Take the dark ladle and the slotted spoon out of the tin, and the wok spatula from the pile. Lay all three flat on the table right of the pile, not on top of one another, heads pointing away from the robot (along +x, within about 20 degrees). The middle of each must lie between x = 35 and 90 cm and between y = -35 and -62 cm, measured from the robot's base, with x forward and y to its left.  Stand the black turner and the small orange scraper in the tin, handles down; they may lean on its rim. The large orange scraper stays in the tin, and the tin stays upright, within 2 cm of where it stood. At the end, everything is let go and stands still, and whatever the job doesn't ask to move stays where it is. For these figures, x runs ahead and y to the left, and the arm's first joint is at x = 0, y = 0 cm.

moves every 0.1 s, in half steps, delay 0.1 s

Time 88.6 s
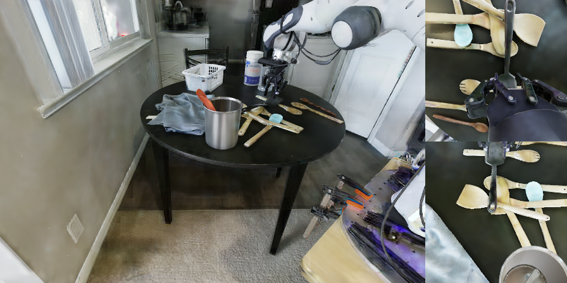C534 R578604508484597484434501575053e609506405

R468542485
R476538491
R482534494
R486526498
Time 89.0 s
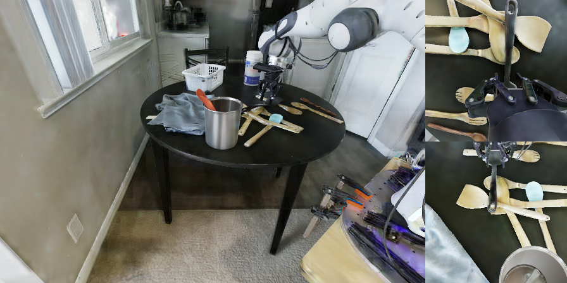C534 R574610505485598484433502574053e606507404

R488522502
R490520504
R490520504
R490520504
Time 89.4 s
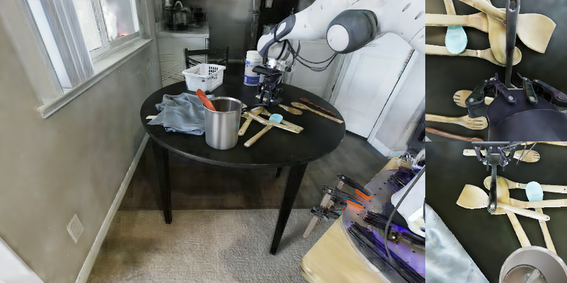C534 R574613505486598484433502574053e606508404

R490518504
R490516506500502506500
R490512506500502506488
R490510506500502506488
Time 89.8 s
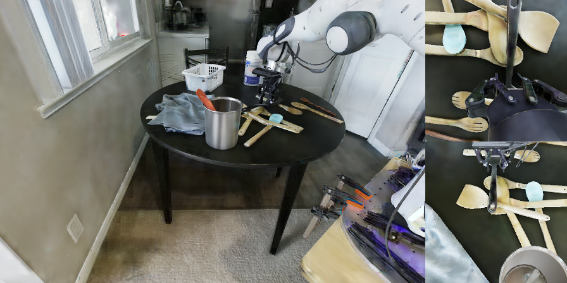C534 R574615504486598484433503574049e605509404

R490508506500502506491
R490506508500502506500
R490506508500502506500
R494504508
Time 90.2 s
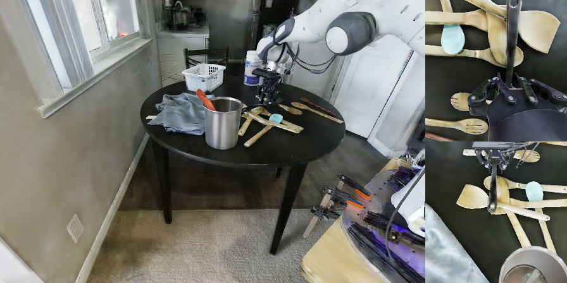C534 R573615504485598484434502575040e606509404

R494500508
R496500506
R496498504
hold
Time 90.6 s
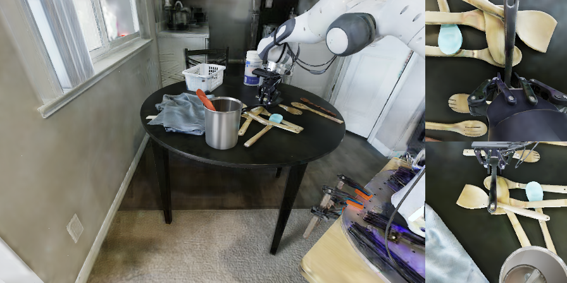C534 R573616505483597484434501575040e606510405

hold
hold
R502500496
R502500496
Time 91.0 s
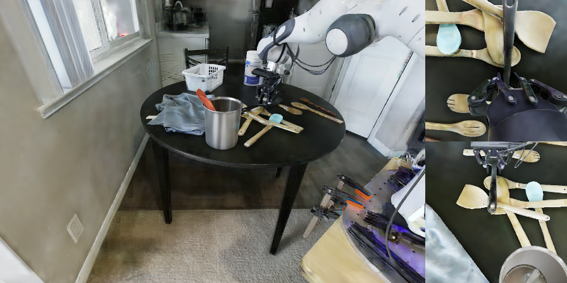C534 R572616506483597484434500575040e606510405

R502500496
R502500496
R502498496
R502498496
R502498496
R502498496
R502498496
R502498496
R502498496
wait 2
R502498498500498500460
R502498498500498500460
R502498498500498500464
R502500498500498500474
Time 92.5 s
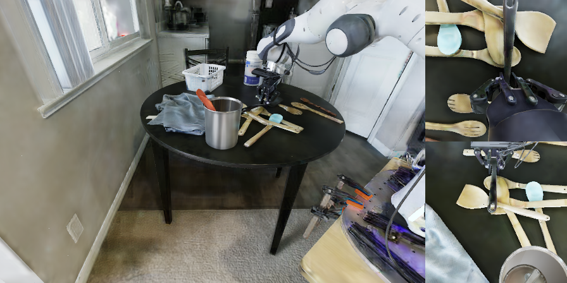C534 R572616506483597484434501575018e606510405

R504500498500500500482
R504500498500500500483
R504500498500500500483
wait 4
R502484500
R500466500
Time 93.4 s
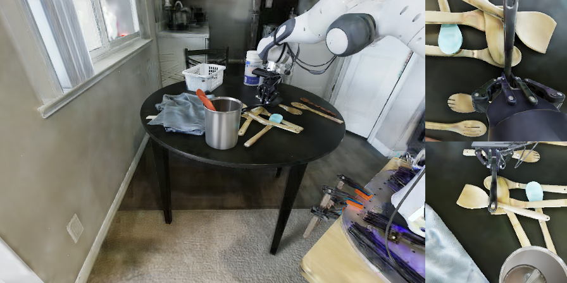C534 R573616505483597484434501575018e606510405

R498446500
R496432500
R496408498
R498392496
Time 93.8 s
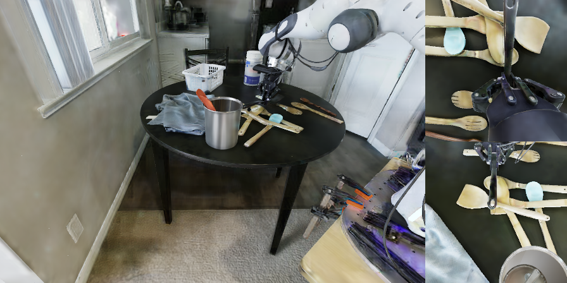C534 R573608506482597484434500575018e607506404

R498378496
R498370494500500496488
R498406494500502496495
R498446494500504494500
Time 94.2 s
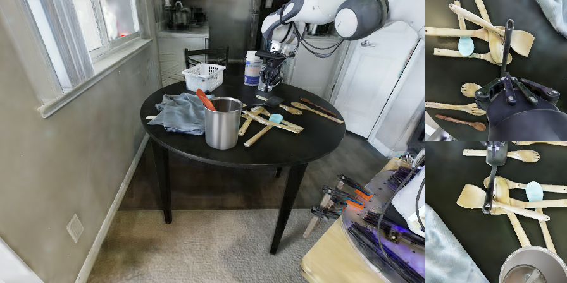C534 R573590506481597484432498573001e609499402

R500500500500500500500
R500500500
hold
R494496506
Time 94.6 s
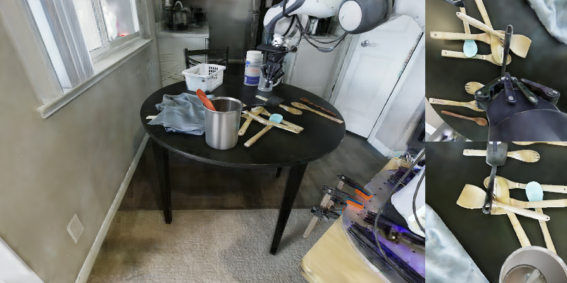C534 R573589505481597483432499573001e609497401

R492494506
R492494506
R490518508502504500540
R490542508502510498540
R490570510504514496540
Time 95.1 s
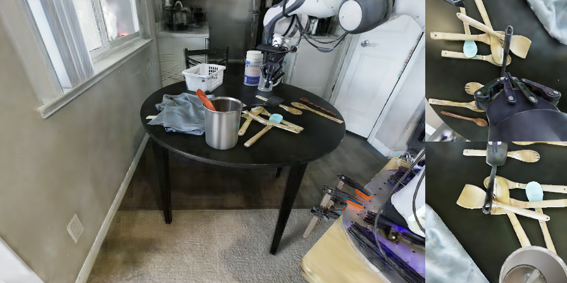C534 R572589505480597483432499573009e609497401

R490594514504520494539
R490602514504520494530
R490596514504518494521
R490576514504514496512
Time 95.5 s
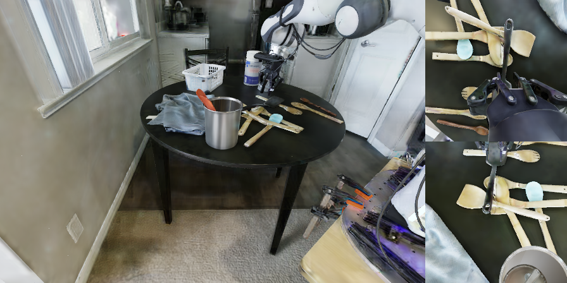C534 R572599505481597484436500577045e608500402

R490560514504512498500
R490548514504510498500
R490542516504508500500
R490538516504508500500
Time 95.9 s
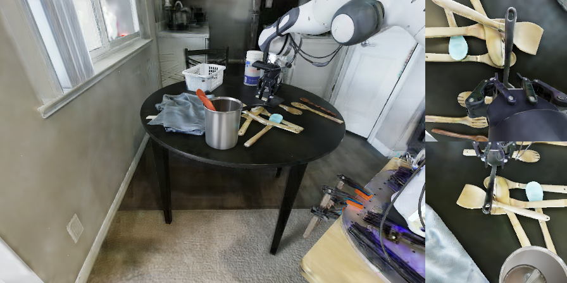C534 R572607505482597485438501578053e607504403

R490530516504508500500
R490528518504508502500
R490528518504508502500
R490528518504506502500
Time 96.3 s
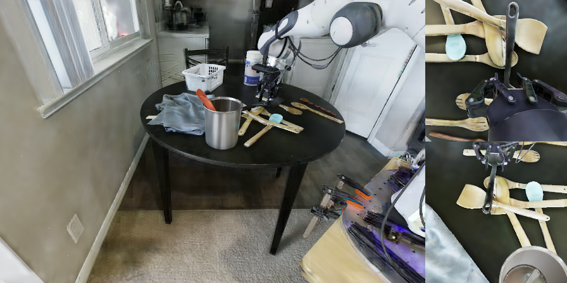C534 R572610504483597485438501579053e607505404

R490528518504506502500
R490526518504506502500
R491524520504506502500
R491522520504506502488
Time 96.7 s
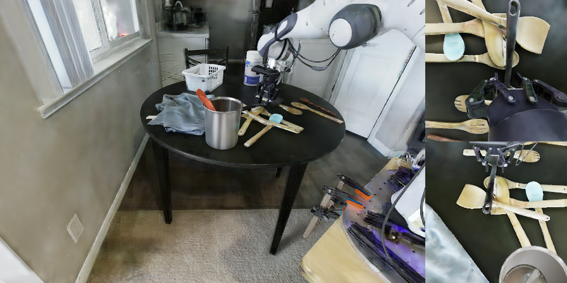C534 R572612504483597485438502579053e606506404

R491520520504506502488
R491518520504506502491
R491516520504506502500
R491516522506506502500
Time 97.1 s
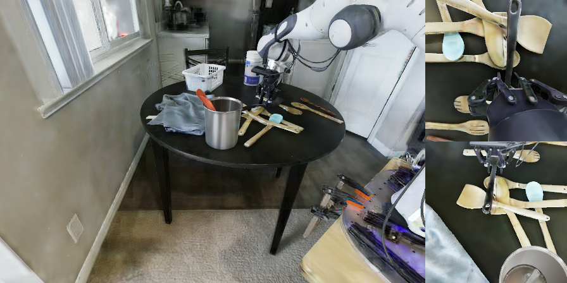C534 R572613504483597485438502579040e606507404

R490514518504506502500
R494510512
R496504506
R498500504
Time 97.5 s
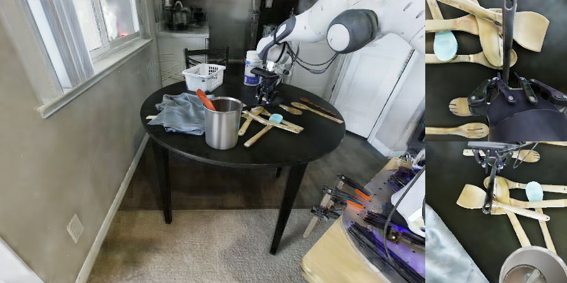C534 R571615506482597487440500580040e606509405

hold
hold
hold
R502498496
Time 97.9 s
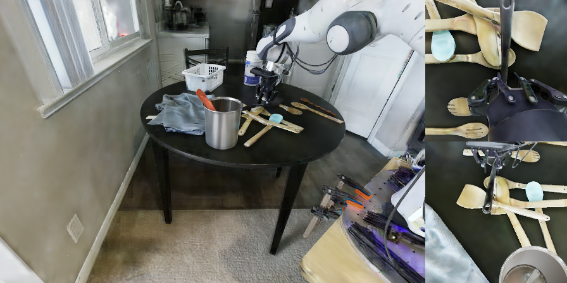C534 R571615507482597487441499580040e606509405

R502500496
R502500496
R502500496
R502500496
R502500496
R502500496
R502500496
R502500496
R502500496
R502498496
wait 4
R502500492
R506502486498498500500
R506500488498498500460
R504498490498498500460
R502498492500498500464
R502500494500498500474
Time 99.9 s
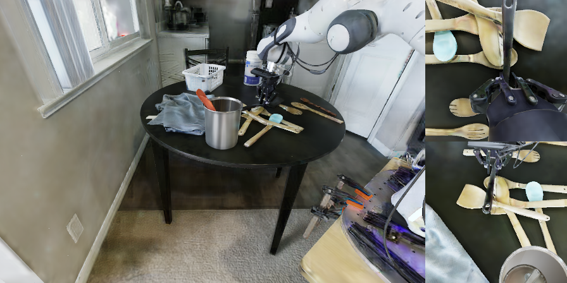C534 R571616506482597487441500581018e606509405

R502500494500498500482
R502500494500498500483
R500500494500498500483
hold
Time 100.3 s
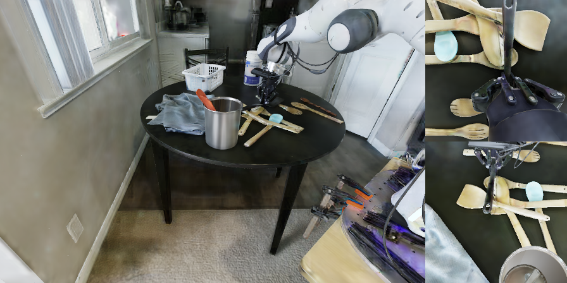C534 R571616505481597486441500581018e606508405

hold
hold
hold
R500482504
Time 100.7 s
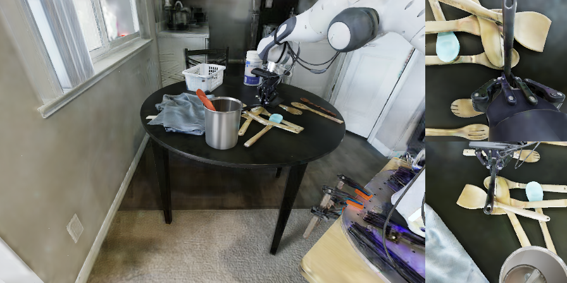C534 R571616505482597486440500580018e606508404

R500466504
R502446504
R504432504
R506410500
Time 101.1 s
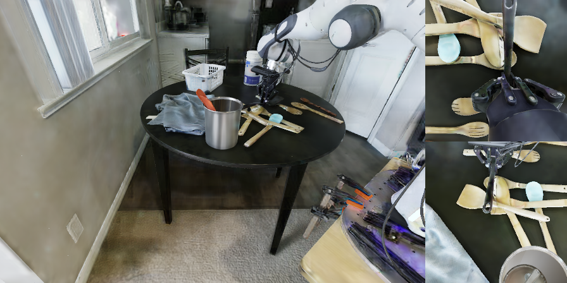C534 R570612506481597487440499580018e607506404

R510394496
R512378492496500494490
R512368492496500494490
R512402492496502494490
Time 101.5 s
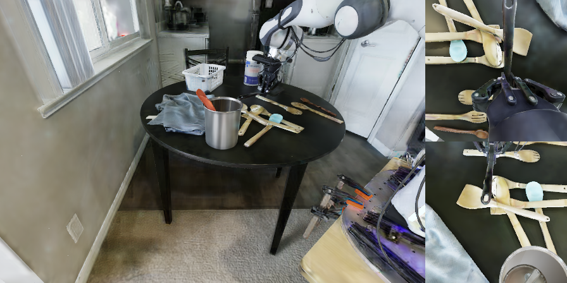C534 R570598506480597488439497579018e608499402

R512440492496504494490
R514478492496506492490
R514500494494506492490
R514504496496506492490
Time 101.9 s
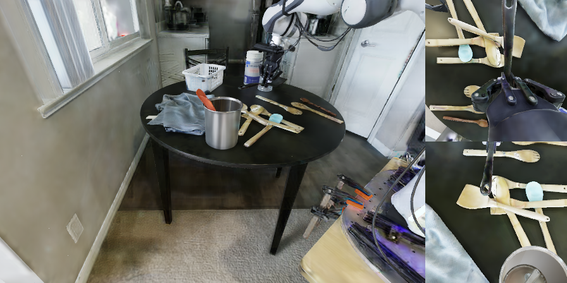C534 R570588506479597487439497579018e609494400

R512500498496504492490
R510498502498504494490
R506496504
R500496506
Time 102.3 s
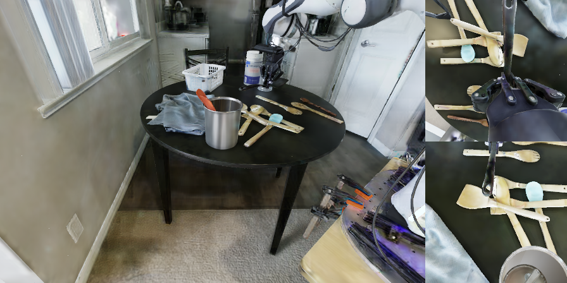C534 R571588505481597486440500580018e609494400

R498496506
R498498506
R498500506
R498504504
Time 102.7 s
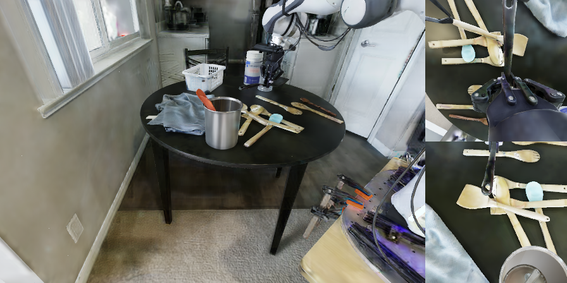C534 R571587505482597486441500580018e609494400

R500504504
R500506504
R500504502
hold
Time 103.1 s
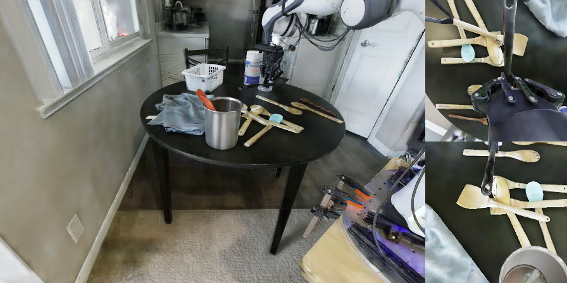C534 R571588505482597486440500580018e609494400

hold
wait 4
R484478486510494496490
R467458473520488491490
R447430453532482485490
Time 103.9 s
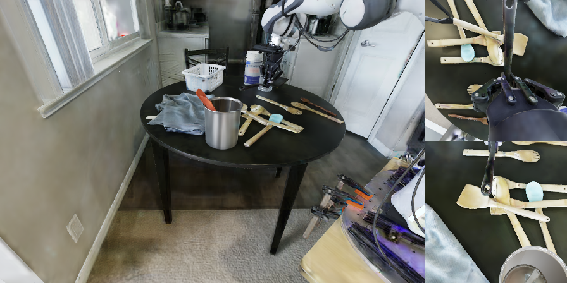C534 R571587506483598488440500580018e608494399

R434412430540478481490
R430400412544476481490
R435400400546476481490
R443404395544474483490
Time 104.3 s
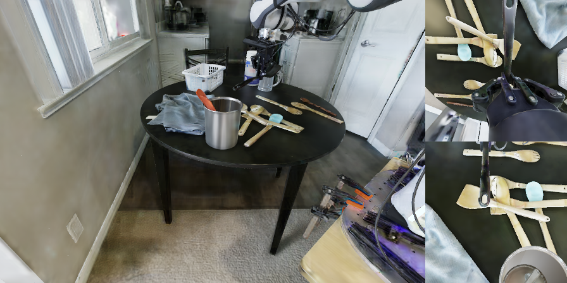C534 R557573501496599510429491570018e601481384

R449410395544474483490
R451414397542474483490
R449416399542474485490
R445418401542472485490
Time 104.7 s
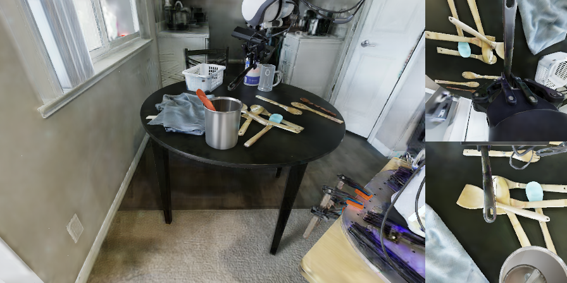C534 R549559492505595530421486559018e599470368

R444418403542472485490
R442422403540470485490
R440424403540470487490
R440430403538468487490
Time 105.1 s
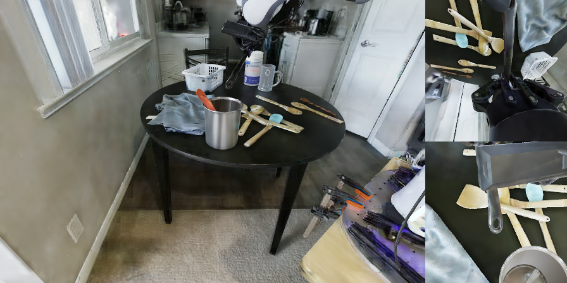C534 R539544481512584554412483545018e601463354

R440434403538468487490
R439442401536466485490
R439446399534466483490
R447458399532468483490
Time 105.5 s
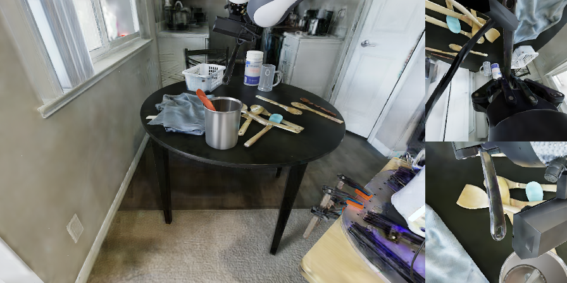C534 R528530471511566574406484529018e605458345

R455466399530472483490
R472484415520478486490
R476496411520478486490
R478500407522476481490
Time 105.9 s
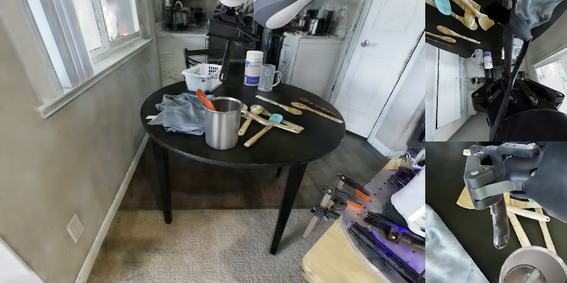C534 R520521459507547588402488514018e609456339

R484508418516478486490
R482524408518478484490
R482534404520476482490
R490566416514480486490
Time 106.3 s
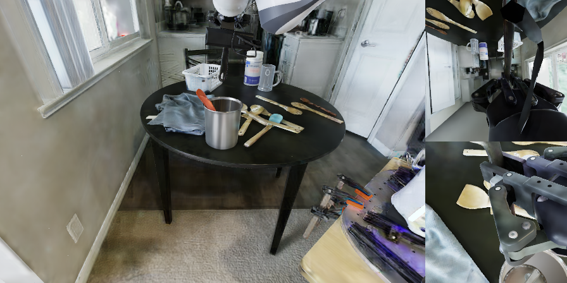C534 R516518450503532595400495505018e611455337

R494596428506484488490
R503594448498488492490
R505600464496492492490
R503608470496494494490
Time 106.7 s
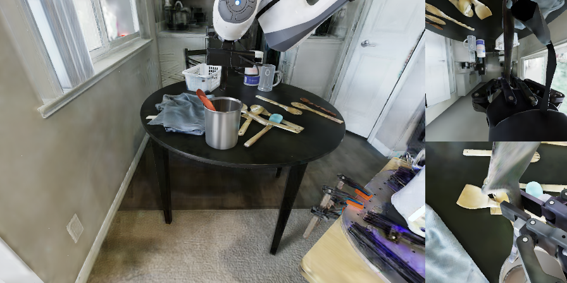C534 R515527443500528596400497501018e610455334

R499598474494492494490
R495610474494492494490
R495616476492492494490
R495604478492492496490
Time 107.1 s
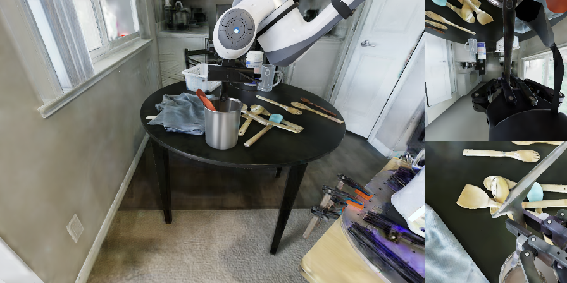C534 R515536442500527596400498501018e605458331

R497610476492492496490
R497612476492492496490
R499598476492492494490
R499594478492492494490
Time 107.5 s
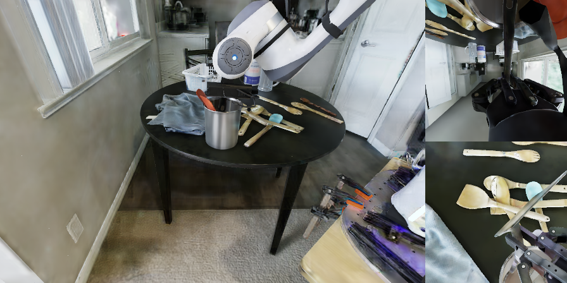C534 R515549441500526597400497501018e598463329

R499586478490492494490
R499576480490494496490
R500570482490494496490
R500564482490494496490
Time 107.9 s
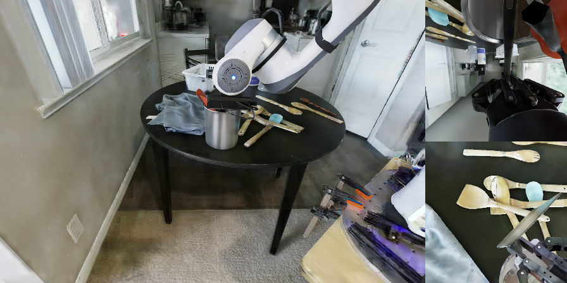C534 R515556440500526597400498500018e594466327

R498560482490494496490
R498556482490494496490
R498552482490494496490
R498546482490494496490
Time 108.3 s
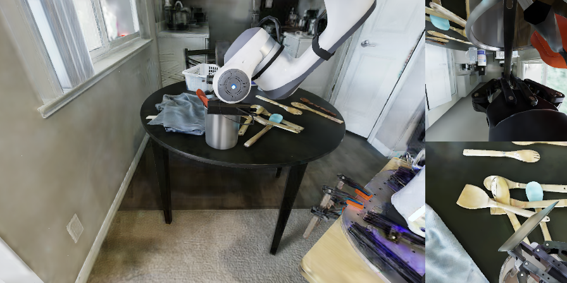C534 R515560440500526597400498500018e591468327

R496546482490494496490
R496546482490494496490
R498544484490494496490
R498542484490494494490
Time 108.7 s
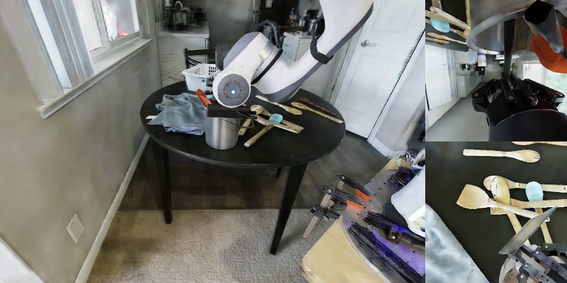C534 R515563439500526597400498500018e590469326

R498538484490494494517
R498534484488494496517
R498532484488494496517
R498532484488494496508
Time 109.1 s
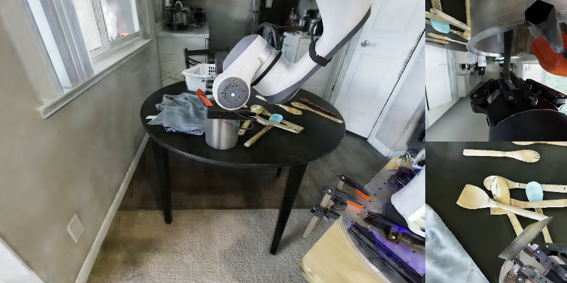C534 R515564439499526596400498500035e589470326

R502526486492496496500
R504518490494496496500
R506512492496498496500
R508506496
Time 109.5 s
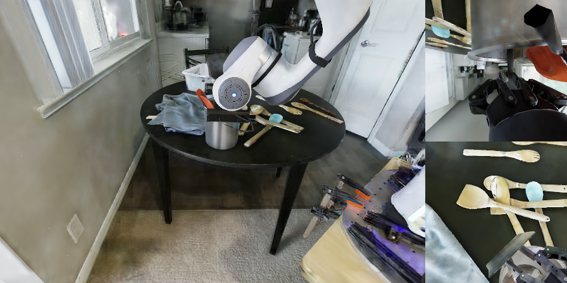C534 R514567438498529596400498498035e589470327

R506502498
R504498498
R504496498
R502496498
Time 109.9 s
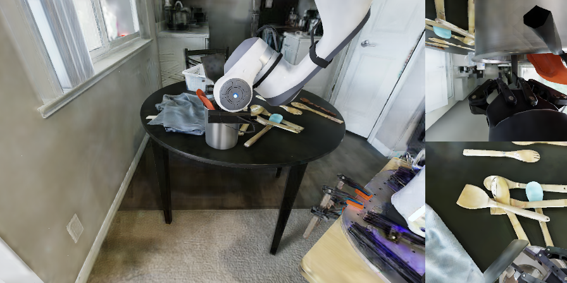C534 R515568438498530595400500498035e589470327

R502496498
R502496498
R502496498
hold
hold
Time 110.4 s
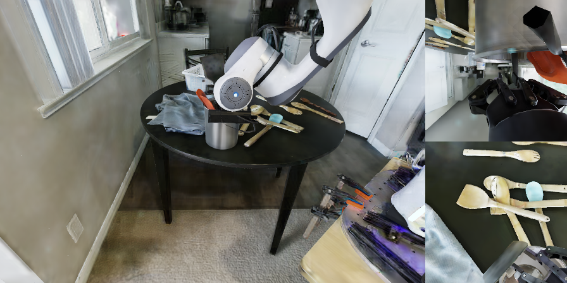C534 R515567437498530595400500498035e589470327

hold
hold
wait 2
R501488478
R501476454
